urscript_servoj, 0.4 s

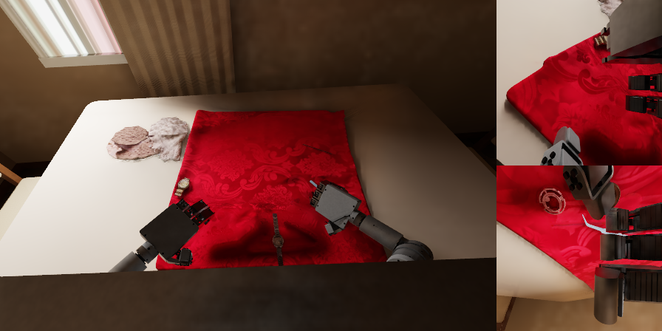R joints -116 80 -122 113 18 -10 101, 419 -300 26, 40 -49 -77, -90 -38 -23, 0, tips -61 -85 118, -59 -91 115, -32 -94 96, -6 -90 64. L joints -41 -108 -98 123 -88 -55 -55, 295 173 93, 3 7 -100, 97 -24 1, 85, tips -58 67 139, -77 161 130, -56 189 129, -11 105 32. Torso joints 60. Base. Camera 55 3 717, 62 -1 -78, -3 -100 -2
servoj([-2.0326, 1.3880, -2.1241, 1.9727, 0.3213, -0.1831, 1.7660]) # right
rq_move(255) # right
set_thumb([-0.061, -0.085, 0.118]) # right
set_index([-0.059, -0.091, 0.115]) # right
set_middle([-0.032, -0.094, 0.096]) # right
set_ring([-0.006, -0.090, 0.064]) # right
servoj([-0.7190, -1.8803, -1.7142, 2.1462, -1.5331, -0.9577, -0.9522]) # left
rq_move(87) # left
set_thumb([-0.058, 0.067, 0.139]) # left
set_index([-0.077, 0.161, 0.130]) # left
set_middle([-0.056, 0.189, 0.129]) # left
set_ring([-0.011, 0.105, 0.032]) # left
set_torso([0.060])
set_base([0.000, 0.000, 0.0000])

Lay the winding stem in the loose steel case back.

servoj([-2.0284, 1.3882, -2.1284, 1.9542, 0.3213, -0.1664, 1.7626]) # right
set_middle([-0.031, -0.094, 0.096]) # right
rq_move(84) # left
set_index([-0.076, 0.160, 0.130]) # left
set_middle([-0.056, 0.188, 0.129]) # left
set_base([0.000, 0.000, -0.0006])
